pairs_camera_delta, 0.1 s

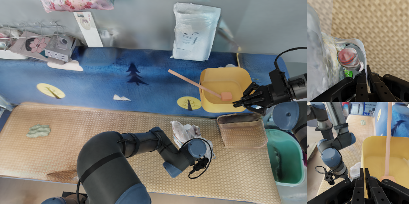R 316 9 686, -76 29 58, -1 -90 43, 4. L 187 290 1035, 2 33 94, -81 56 -18, 4. Camera 1121, -4 -49 -87

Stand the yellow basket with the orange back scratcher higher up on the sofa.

R: position x=+0 y=+0 z=+0 rotation rx=+0.1 ry=+0.0 rz=+0.1 grip=-4 | L: position x=+0 y=+2 z=+3 rotation rx=+0.0 ry=+0.0 rz=-0.1 grip=-4
